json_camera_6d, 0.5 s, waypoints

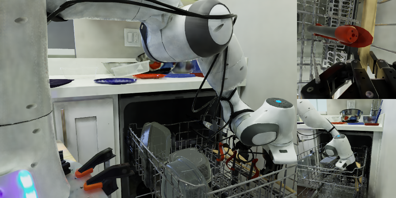R 476 307 717, 23 87 44, 81 -42 40, 20. Camera 93, 0 -98 -20
{"arm": {"position": [0.476, 0.307, 0.717], "rotation": [-0.538, -0.266, 0.800, 0.811, -0.423, 0.405], "gripper": 0.020}}

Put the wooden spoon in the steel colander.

{"arm": {"position": [0.452, 0.104, 0.678], "rotation": [-0.512, -0.240, 0.825, 0.811, -0.452, 0.372], "gripper": 0.000}}
